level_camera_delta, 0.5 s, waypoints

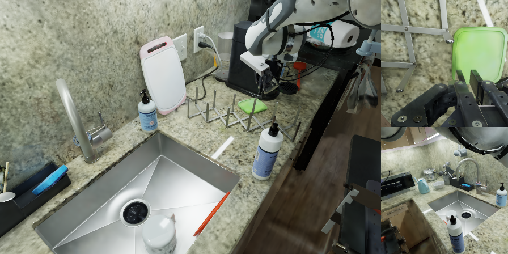R 299 547 845, -1 100 1, -41 -2 91, 15. Camera 795, 0 65 76, 100 0 0

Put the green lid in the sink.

R497512500498500499501
